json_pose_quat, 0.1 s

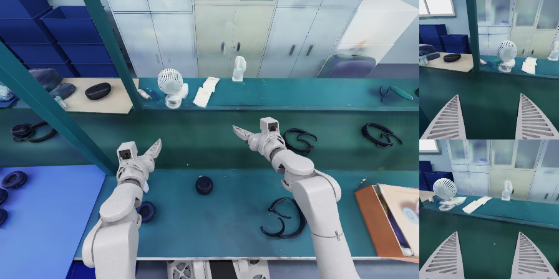R 514 -229 180, 90 -1 -44, -1 -100 1, 119. L 510 218 182, 90 -1 -44, -1 -100 0, 118. Base. Camera 80 44 744, 57 -13 -81, -22 -98 0
{"right": {"position": [0.514, -0.229, 0.180], "rotation": [0.004, 0.850, -0.001, 0.527], "gripper": 0.119}, "left": {"position": [0.510, 0.218, 0.182], "rotation": [0.003, 0.848, -0.004, 0.530], "gripper": 0.118}, "base": [0.000, 0.000, 0.000]}

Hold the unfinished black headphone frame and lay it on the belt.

{"right": {"position": [0.496, -0.236, 0.184], "rotation": [0.000, 0.850, 0.001, 0.526], "gripper": 0.074}, "left": {"position": [0.502, 0.207, 0.185], "rotation": [0.008, 0.842, -0.048, 0.537], "gripper": 0.073}}
